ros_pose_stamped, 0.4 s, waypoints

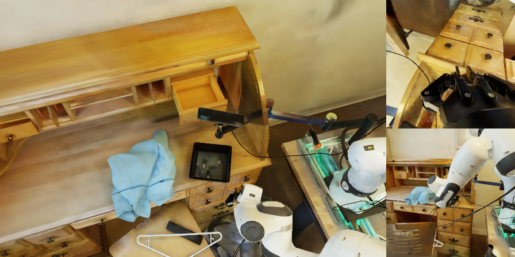R 416 -125 224, -22 -63 -74, 94 8 -34, 24. Camera 722 260 1411, -14 -51 -85, -96 27 0
pose: {position: {x: 0.4164, y: -0.1253, z: 0.2237}, orientation: {x: 0.589, y: 0.724, z: -0.337, w: 0.124}}
gripper: {position: 0.0236}

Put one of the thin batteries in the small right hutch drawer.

pose: {position: {x: 0.4859, y: -0.1461, z: 0.2692}, orientation: {x: 0.759, y: 0.615, z: -0.192, w: 0.092}}
gripper: {position: 0.0233}
